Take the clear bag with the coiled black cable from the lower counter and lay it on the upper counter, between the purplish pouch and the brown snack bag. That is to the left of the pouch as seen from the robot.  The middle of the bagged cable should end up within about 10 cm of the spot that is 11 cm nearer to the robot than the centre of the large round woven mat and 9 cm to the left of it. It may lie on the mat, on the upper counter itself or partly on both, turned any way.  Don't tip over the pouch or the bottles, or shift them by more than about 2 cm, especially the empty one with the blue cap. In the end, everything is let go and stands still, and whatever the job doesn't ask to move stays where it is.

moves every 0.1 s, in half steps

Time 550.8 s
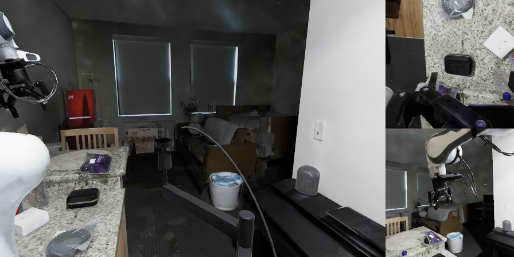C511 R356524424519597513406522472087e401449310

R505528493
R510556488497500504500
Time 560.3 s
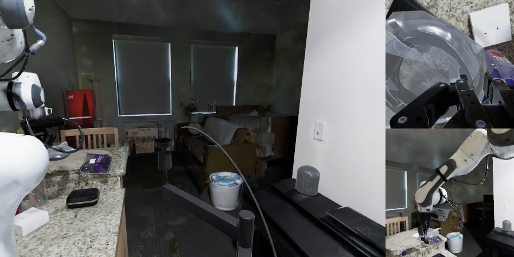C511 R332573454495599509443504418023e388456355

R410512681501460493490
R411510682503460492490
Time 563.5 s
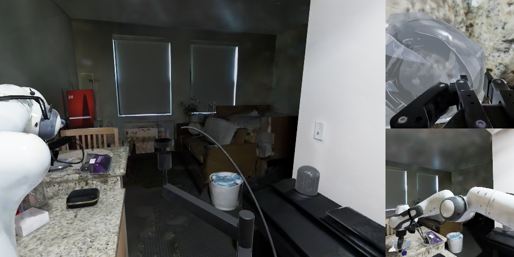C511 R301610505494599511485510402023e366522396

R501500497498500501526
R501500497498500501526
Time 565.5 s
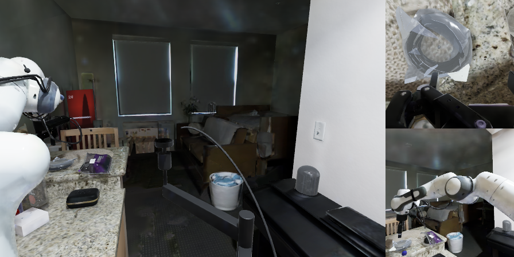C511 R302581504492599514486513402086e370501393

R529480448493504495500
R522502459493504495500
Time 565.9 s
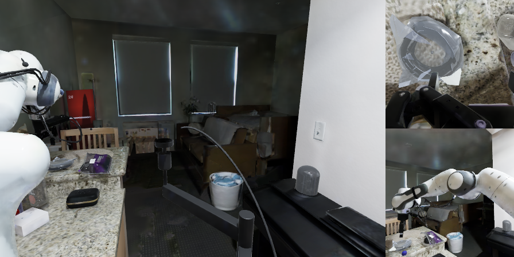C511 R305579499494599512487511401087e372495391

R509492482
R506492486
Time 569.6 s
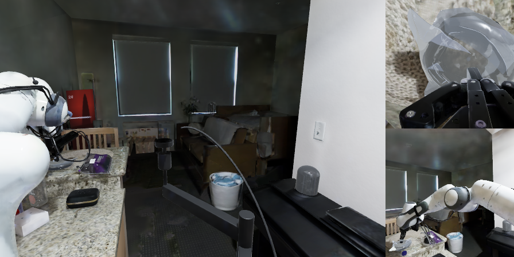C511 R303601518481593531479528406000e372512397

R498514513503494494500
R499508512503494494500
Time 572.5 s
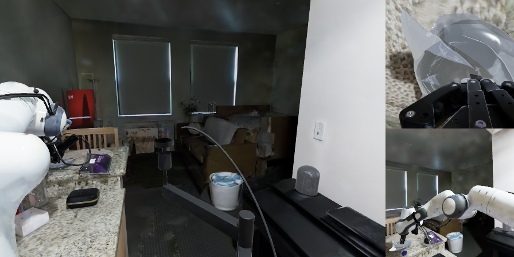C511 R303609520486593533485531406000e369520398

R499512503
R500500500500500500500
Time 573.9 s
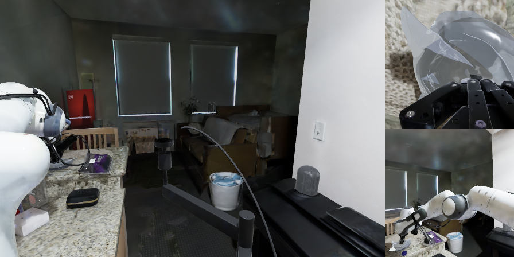C511 R302609519486593533486531406000e369520398

R493508470
R493510470
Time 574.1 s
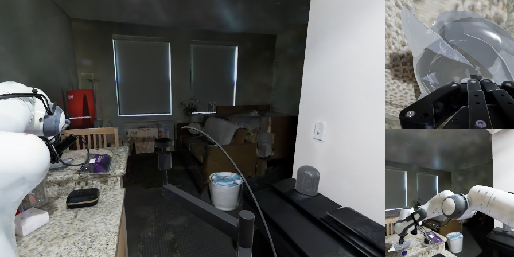C511 R302609519486593533487531406000e369520397

R497508472
R499510476
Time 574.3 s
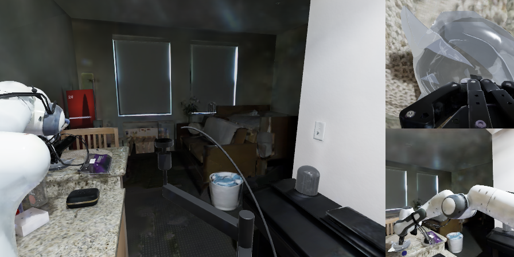C511 R301609518486593533487532406000e368519397

R501510477
R501510477
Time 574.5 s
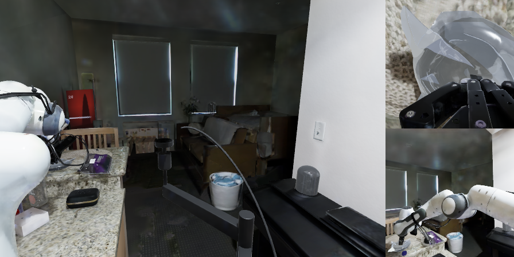C511 R301609518486593533487532406000e368519397

R500500500500500500500
hold
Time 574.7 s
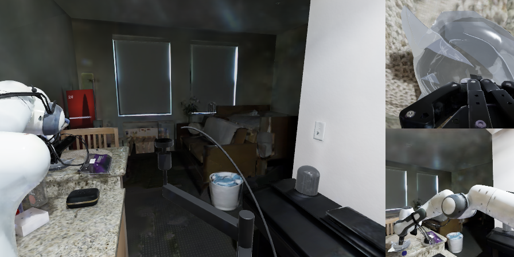C511 R301609518486593533487532406000e368519397

hold
R501504497
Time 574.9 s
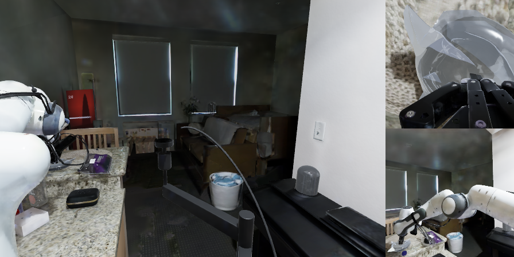C511 R301608518486593534487532406000e368519397

R501506497
R501506497
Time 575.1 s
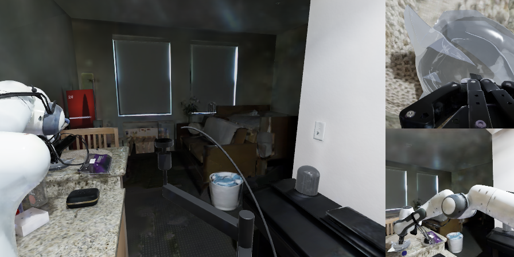C511 R301608518486593534487532406000e368519397

R500506496
R500506496
R500506496
R501506497
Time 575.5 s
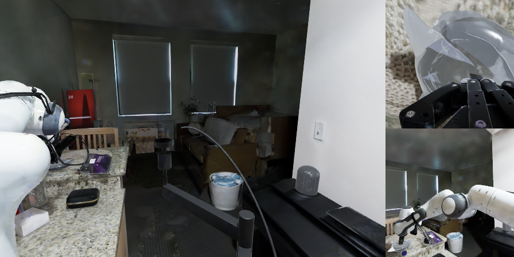C511 R301609518486593534487532406000e368519397

R501504497
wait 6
R501456497
R502410495
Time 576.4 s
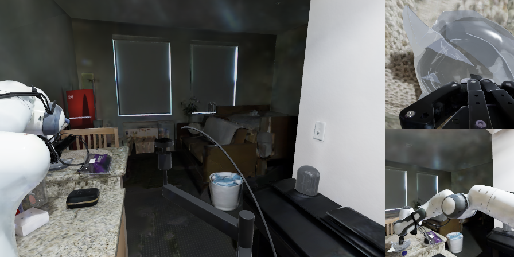C511 R301608518486593534487532406000e368518397

R514374475500500500540
R529350451497500499540
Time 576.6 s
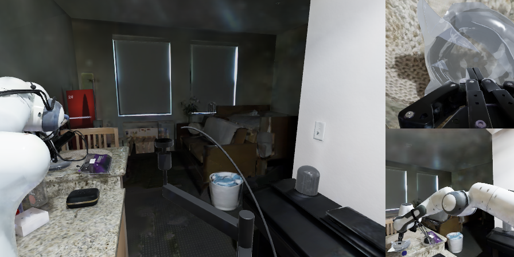C511 R300600519485593535487533407007e369514396

R547350421496500497540
R559358397495502498540
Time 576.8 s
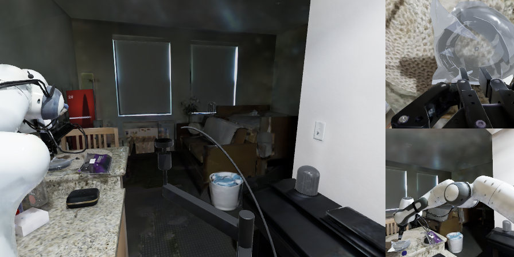C511 R301589516485592535488533406024e372503394

R554402409495502498540
R543444428496502497540
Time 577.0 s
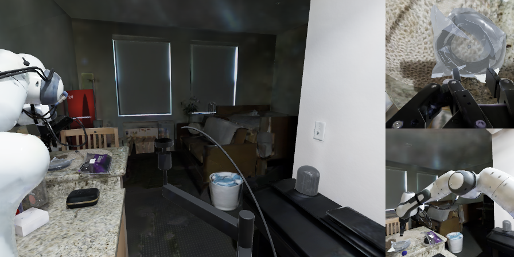C511 R304580511486593534488532406042e374493391

R531478448497502499540
R519496467498504501540
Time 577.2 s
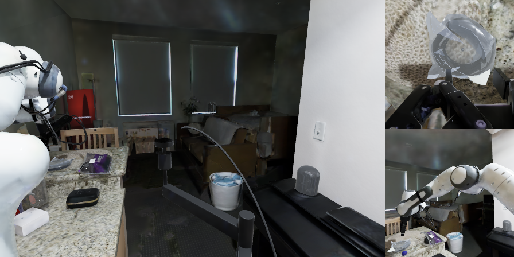C511 R306579508487594533489531406059e376489389

R512500480499504503533
R508494489502504504524
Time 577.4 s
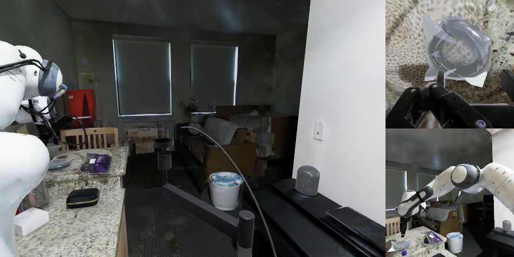C511 R306580507487594532489531406072e376488389

R507490492502502504515
R505490493501502502507
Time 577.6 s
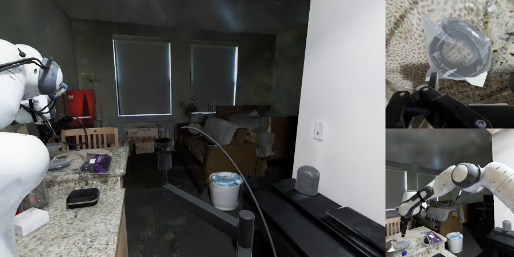C511 R307580506486593533488531406088e376487388

R503494494
hold
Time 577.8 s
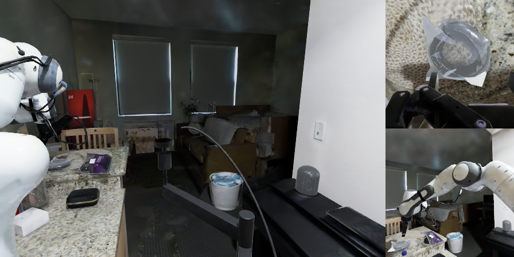C511 R308579506486593533487532406088e377486388

hold
R496504502
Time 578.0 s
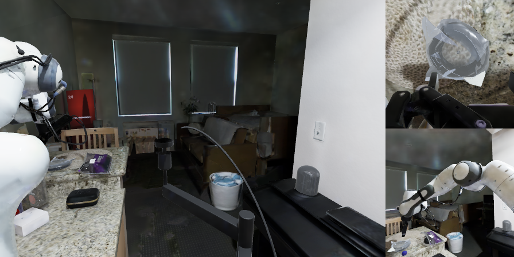C511 R308579505487593533487532406088e377485387

R497504504
R496502505
R496502505
R496502505
R496502505
R496502505
R496502505
R497502506
R498502505
R498502505
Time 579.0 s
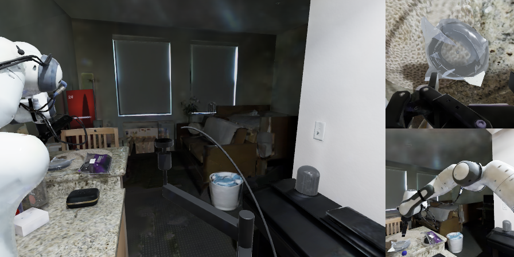C511 R308579505486593533487531406088e377486387

R498502505
R498502505
R498500505
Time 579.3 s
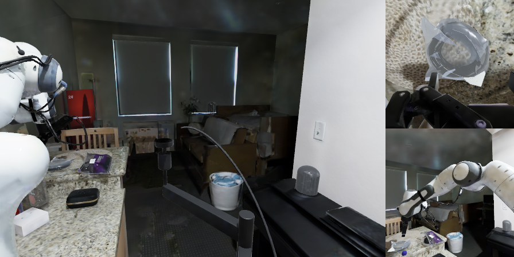C511 R307579505486593533487531406088e377486388

R497500504
hold
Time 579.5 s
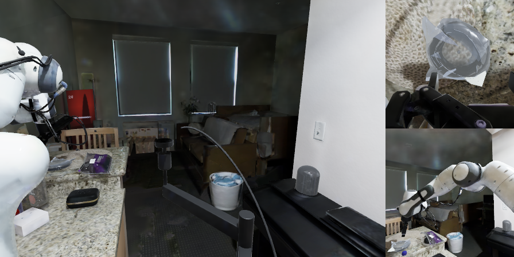C511 R307579506486593533486531406088e377486388

hold
hold
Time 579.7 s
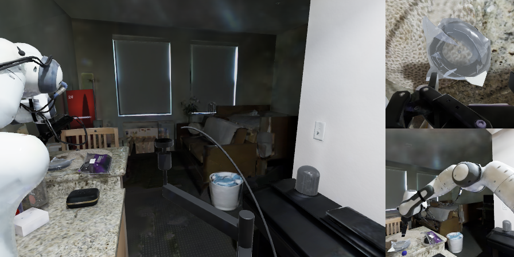C511 R307579506486593533486531406088e377486388

hold
hold
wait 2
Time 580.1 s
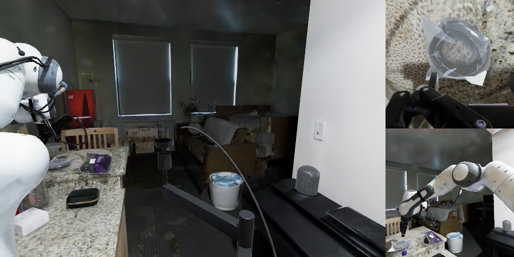C511 R307579506486593533487531406088e377486388

hold
hold
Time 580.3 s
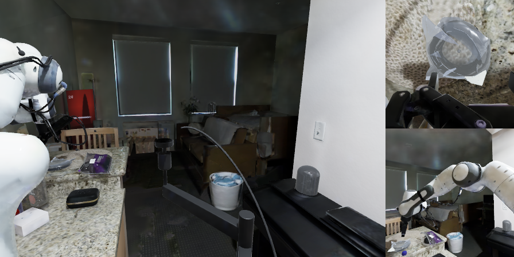C511 R307579506486593533487531406088e377486388

hold
hold
